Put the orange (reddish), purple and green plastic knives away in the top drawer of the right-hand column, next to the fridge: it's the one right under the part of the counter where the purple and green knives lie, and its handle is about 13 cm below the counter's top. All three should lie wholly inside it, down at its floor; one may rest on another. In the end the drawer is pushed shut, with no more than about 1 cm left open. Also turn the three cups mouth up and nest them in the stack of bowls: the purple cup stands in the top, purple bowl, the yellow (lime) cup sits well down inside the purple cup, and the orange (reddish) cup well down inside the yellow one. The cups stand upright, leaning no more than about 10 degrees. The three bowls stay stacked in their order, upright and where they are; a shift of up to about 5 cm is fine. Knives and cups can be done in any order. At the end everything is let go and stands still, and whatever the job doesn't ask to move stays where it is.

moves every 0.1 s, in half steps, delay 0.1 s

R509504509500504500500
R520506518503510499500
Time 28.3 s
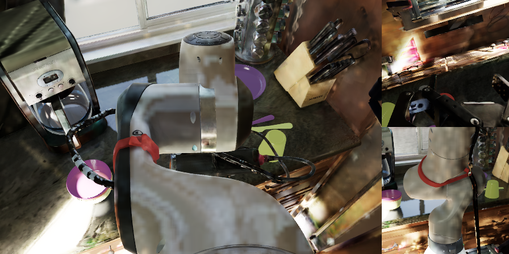C553 R505653325503598482400502493088e501558220

R542512539504520500500
R561516554505528498500
R567516559503528497500
R573516566503530497500
R577518573504532495500
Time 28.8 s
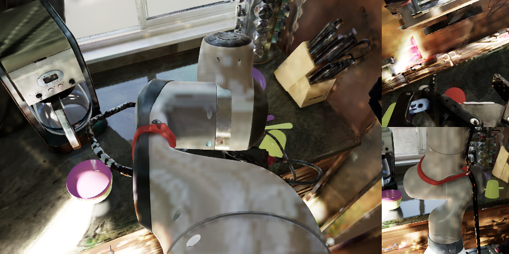C553 R511656331501599485400501504088e500556225

R581518577504534495500
R562512557502526496500
R562512557500526496500
R564512562502530496500
R570514572504534495500
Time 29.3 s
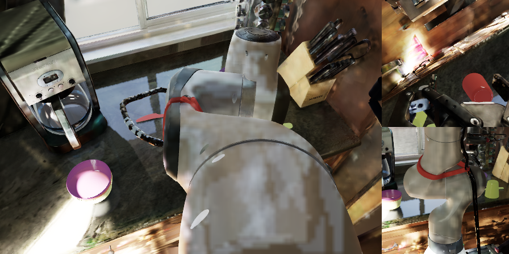C553 R523660341500599488402502521088e499553238

R556510556503526497500
R557512559503526499500
R559514564504530500500
R568514573506534501500
R555512558504526500500
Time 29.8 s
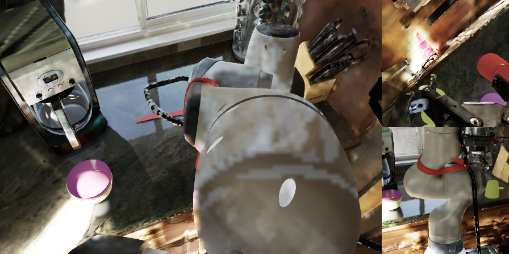C553 R533663350500600491407503537088e500552249

R558514562503528499500
R560514565504530500500
R567516575506534501500
R555512558504526500500
R560514561503528499500
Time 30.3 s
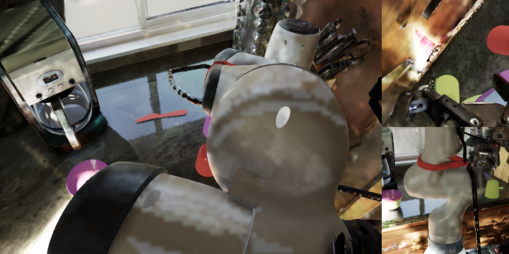C553 R543666359499600495415502552088e501552261

R559514562504528500500
R560512565504528500500
R557512559504526500500
R550512554503524499500
R542508548503520499500
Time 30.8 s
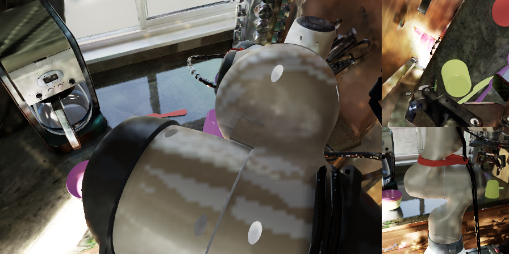C553 R553669368499600497423501564088e503554272

R536506541503516499500
R530502536503514499500
R526502530504512502500
R522500528504512502500
R523500526504512502500
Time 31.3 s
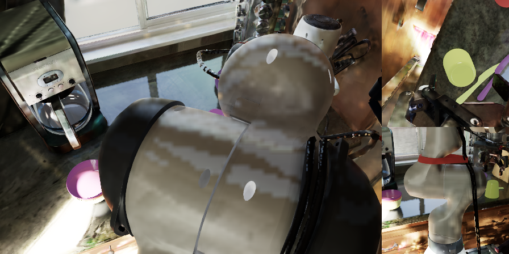C553 R558671373500600498428501570088e503556278

R523500526503512499500
R520500524503510499500
R515498520502508501500
R510498516502506501500
R509496513
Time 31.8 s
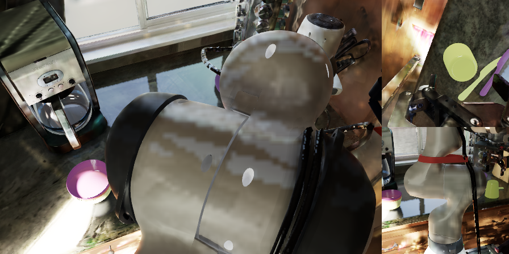C553 R560671375500600499431501572088e504557281

R508494512
R508494512
R507496510
R505498504
hold
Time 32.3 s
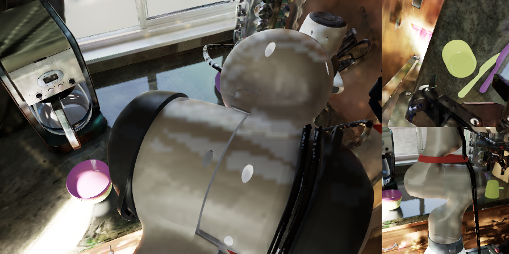C553 R561671377500600500432500574088e504558282

hold
hold
R496498498
R497498497
R497498497
R497498497
R497498497
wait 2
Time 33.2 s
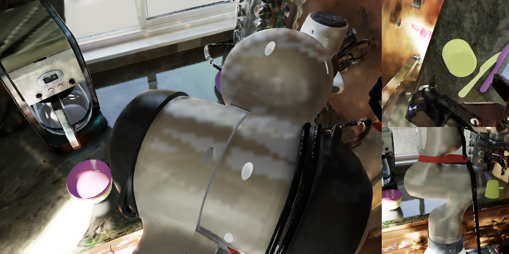C553 R561671377500600500433500574088e504558282

hold
R498510499
R496520498
R494544499
R492562498
R493570501
R494562504
R494554504
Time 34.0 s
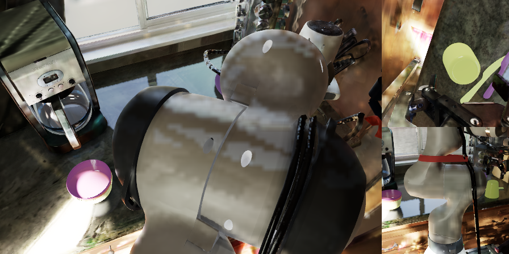C553 R560677376499600498434501575088e504559285

R496544505505496498500
R496538505505496498500
R497534503505496498500
R497532503505496498500
R495530502505494498500
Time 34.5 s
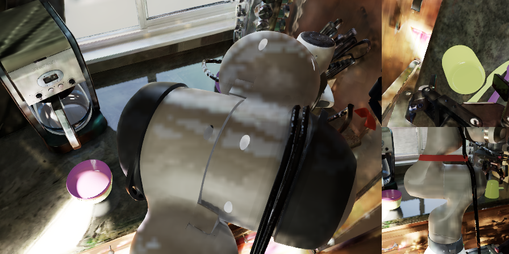C553 R560684376499600498434501575088e505561288

R495530502504494500500
R495528502504494500500
R497522503505494498500
R499518502505496498500
R499514502505496498500
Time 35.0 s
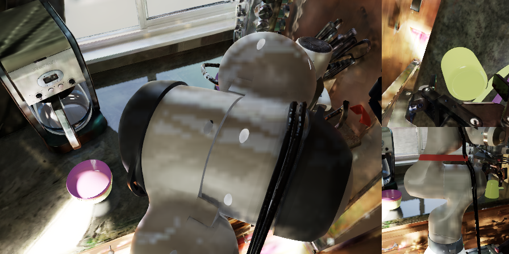C553 R559687376499600498434501575088e505561290

R499512502505496498500
R499510502505496498500
R499510502505496498500
R498510499
R498506499
